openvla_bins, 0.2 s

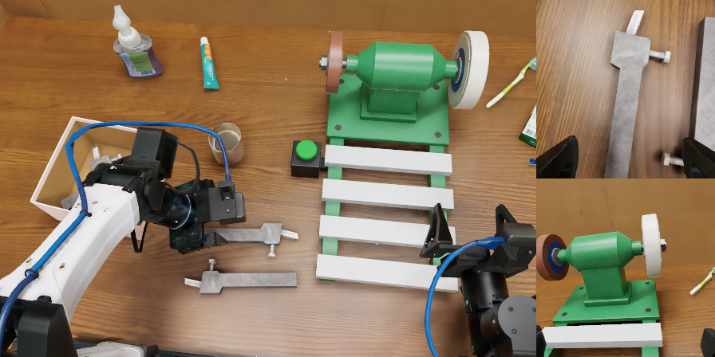R 297 49 678, 2 -90 44, 100 5 5, 93. L -83 80 791, 54 29 79, 11 91 -41, 61. Camera 846, -6 -42 -91

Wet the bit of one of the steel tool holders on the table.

128 128 128 128 128 128 255 128 130 132 126 128 136 163
